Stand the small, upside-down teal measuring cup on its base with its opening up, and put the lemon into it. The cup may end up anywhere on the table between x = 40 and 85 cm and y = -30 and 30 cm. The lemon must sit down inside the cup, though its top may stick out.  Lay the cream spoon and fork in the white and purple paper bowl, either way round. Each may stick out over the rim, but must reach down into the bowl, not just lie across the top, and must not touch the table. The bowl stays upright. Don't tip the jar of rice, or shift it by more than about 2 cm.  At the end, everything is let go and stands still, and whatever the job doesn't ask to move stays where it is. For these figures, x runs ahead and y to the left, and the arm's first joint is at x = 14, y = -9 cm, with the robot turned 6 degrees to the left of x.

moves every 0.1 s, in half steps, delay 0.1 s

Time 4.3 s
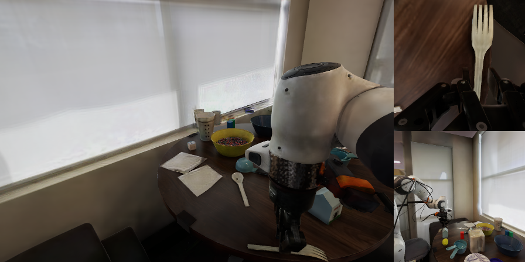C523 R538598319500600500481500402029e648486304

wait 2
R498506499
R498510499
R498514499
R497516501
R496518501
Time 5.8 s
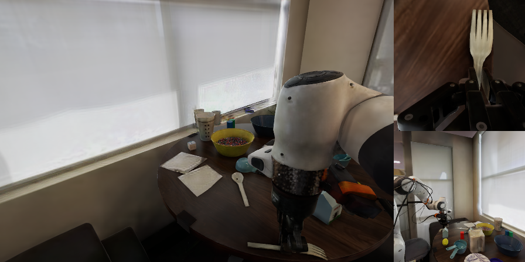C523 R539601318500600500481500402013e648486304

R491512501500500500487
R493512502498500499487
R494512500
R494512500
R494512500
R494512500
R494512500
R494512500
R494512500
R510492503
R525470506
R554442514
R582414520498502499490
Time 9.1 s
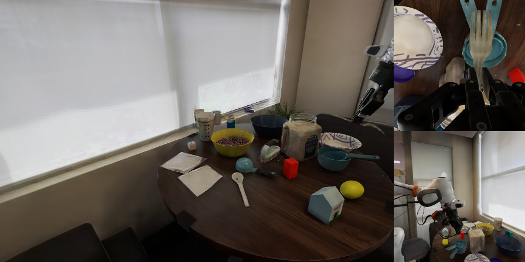C523 R619563392475595518442500418013e697498277

R518578649504508506490
R509584640503508505490
R497588611501504504490
R486586586500502506490
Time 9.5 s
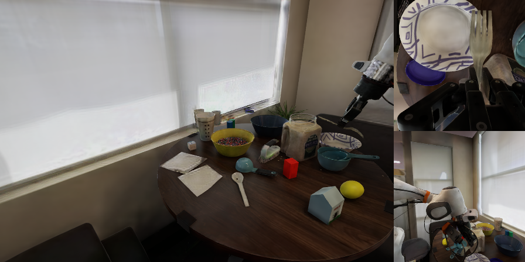C523 R624576412473593523437501423013e689491290

R483576558
R485566539
R488550523
R489538513
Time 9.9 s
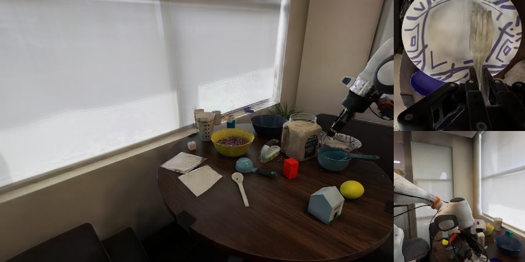C523 R623589421474593524435502424013e682487302

R489520507500498506490
R491508503500498506490
R491500501500498506490
R492498499498498506490
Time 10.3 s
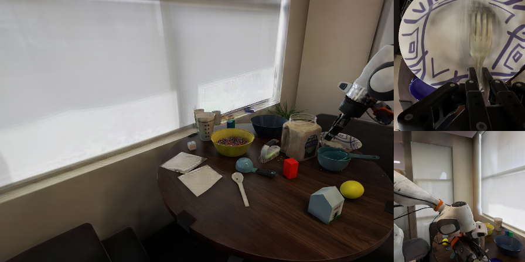C523 R623592422474593525435502424013e680487304

R492498499498496506490
R492498498498496506490
R492498498498496506490
R494496500
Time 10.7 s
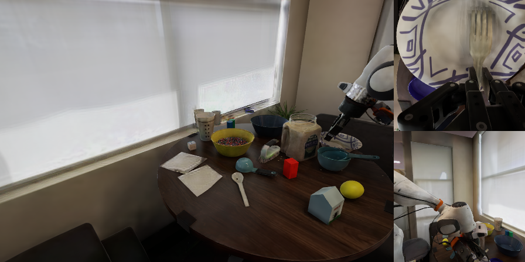C523 R623592422473593524435501424013e680487305

R496496501
R498496499
R498496499
R500496500
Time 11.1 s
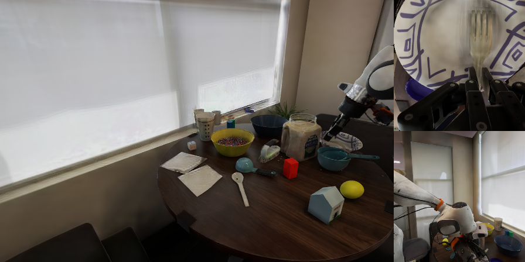C523 R622592422471593524436500423013e680487305

R500496500
R500496500
hold
hold
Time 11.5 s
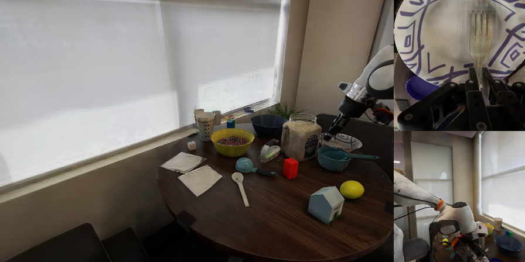C523 R622592422471593524436500423013e680487305

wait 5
R501500498500500500514
R503500499500500500514
R503500499500500500514
R503500499500500500506
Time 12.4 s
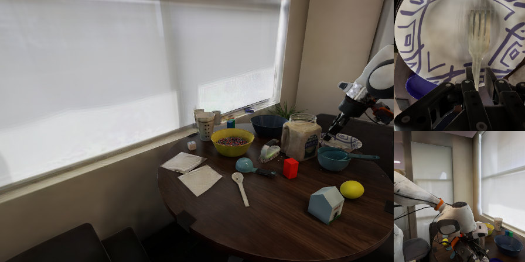C523 R622592422471593524436500423024e680487305

R500482487500502500500
R499466479499504497500
R491442451497510495500
R488422427498516493500
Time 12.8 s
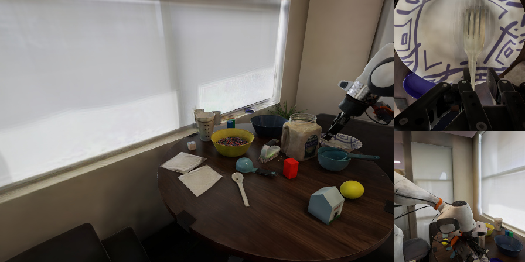C523 R620589419471593522436498423027e682488301

R474418401497524491500
R463424381496530488500
R446444371494536485500
R433462371495540484500
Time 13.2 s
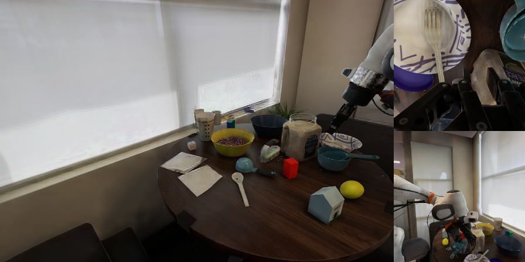C523 R612575404475595520428496431027e686490290

R418482385493542483500
R407496400491546482500
R394510419489548484505
R378514430486548485505
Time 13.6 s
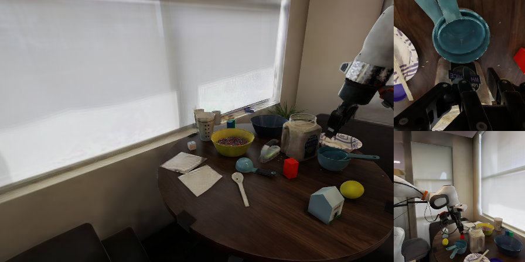C523 R597572385485597519416498446028e684491283

R361522444483548486506
R347528454481548487500
R335538463478548489500
R329544469478548491500
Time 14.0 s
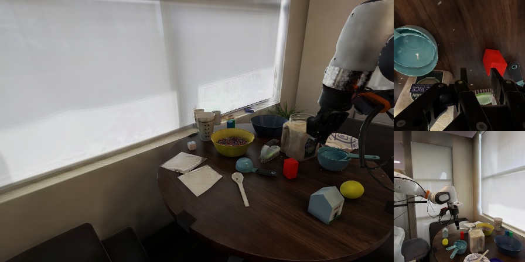C523 R578573374494599515406499465034e673488288

R325552476477544493500
R323556480479542493500
R324560484479538493500
R325564487481536494500
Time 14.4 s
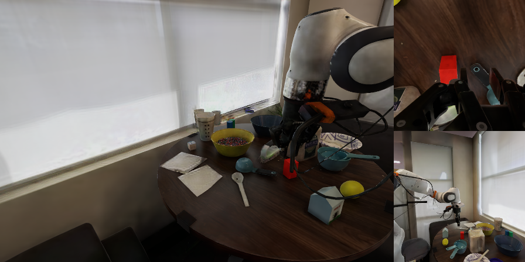C523 R557577370497600508402499482034e659485300

R339564491485530495500
R351564498489524494500
R383558504494516494500
R409550508497510495500
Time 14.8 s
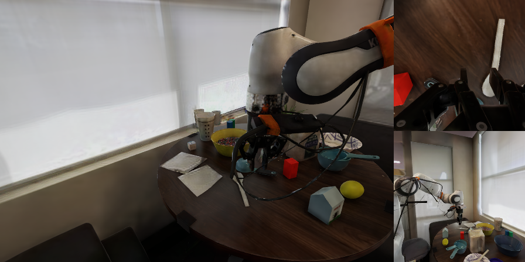C523 R533585366498600500400498495034e642488315

R442536510499508496500
R467524512502506494500
R482516511504506495500
R489512509504506495500
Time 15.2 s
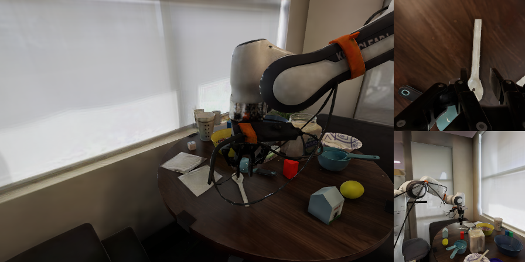C523 R527588366498600498400498496034e636491320

R492514506503504497500
R494516506503504497500
R494516504
R494512504
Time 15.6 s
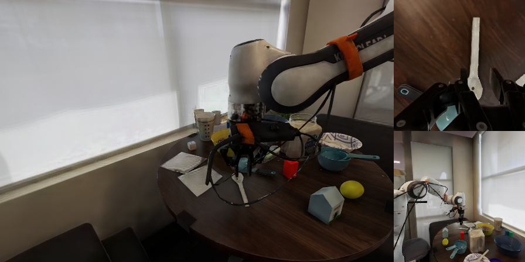C523 R527589366500600500400500498034e635492321

R496506505
R499500504
hold
R501496503
